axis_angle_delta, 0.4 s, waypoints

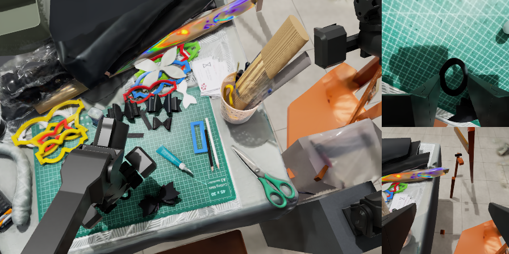R 350 -303 276, 76 2 -64, 3 -100 1, 86. L 231 191 38, -2 1 -100, 43 -90 -1, 28. Camera 96 72 778, 30 -10 -95, -32 -95 0

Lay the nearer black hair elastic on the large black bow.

right position: 0.0 0.0 0.0; rotation: -0.26 -0.76 0.59 0.1
left position: -1.9 -2.9 3.0; rotation: 0.00 -0.01 -1.00 28.7; gripper: 2.3
